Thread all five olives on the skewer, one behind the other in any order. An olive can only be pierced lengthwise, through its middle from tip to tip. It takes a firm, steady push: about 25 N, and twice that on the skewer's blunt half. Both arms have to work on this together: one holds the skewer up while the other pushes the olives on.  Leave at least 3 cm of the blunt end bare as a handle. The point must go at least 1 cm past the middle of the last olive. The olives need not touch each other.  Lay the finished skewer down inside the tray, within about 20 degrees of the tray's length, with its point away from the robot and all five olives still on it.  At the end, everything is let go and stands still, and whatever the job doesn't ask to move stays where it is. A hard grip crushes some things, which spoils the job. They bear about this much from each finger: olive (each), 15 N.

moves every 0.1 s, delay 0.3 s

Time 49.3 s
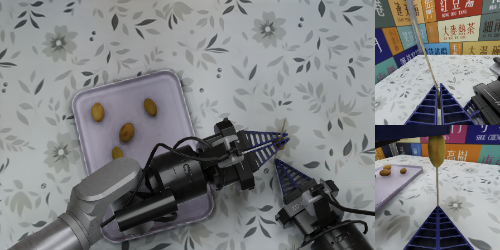C574 R541778313449518584585499552002e591717205 L543750317594505535535509407007e432717252

L488534497497498508500
L488534497497498507500
L487534497497498507500
L487535497497497508500
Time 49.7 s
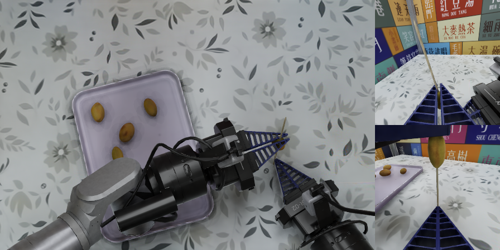C574 R541778313449518584585499552002e591717205 L543751317594505535534509407007e432717252

L488534497497497508500
L488534497497497507500
L488534497497498507500
L488534497497498507500
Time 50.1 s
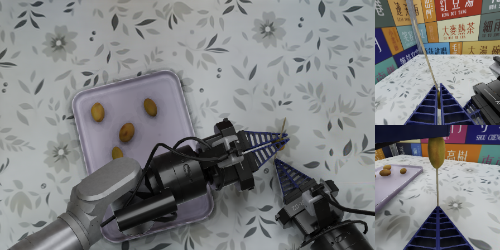C574 R541778313449518584585499552002e591717205 L543751317594505535534509407007e432717252

L488535497497498508500
L488535497496497508500
L487534497497497508500
L487534497497498508500
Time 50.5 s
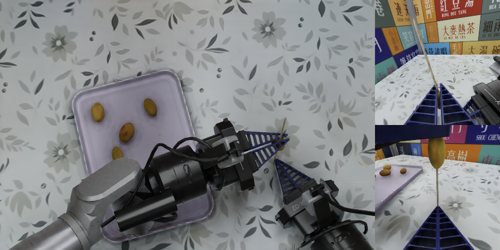C574 R541778313449518584585499552002e591717205 L543751317594505535534510407007e433718252

L487534497497498507500
L487534497497498507500
L487535497497498508500
L488535497497497508500
